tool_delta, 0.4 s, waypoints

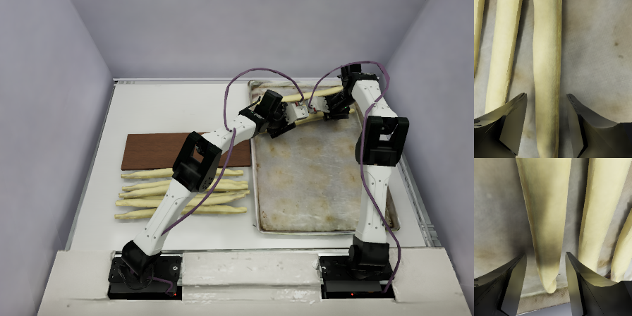R 386 834 683, -20 95 25, -19 -29 94, 45. L 171 829 623, 64 61 46, 34 31 -89, 46. Camera 859, 1 87 50, 100 -1 0

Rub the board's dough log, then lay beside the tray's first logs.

R501503499499500500501 L497501502500499501501
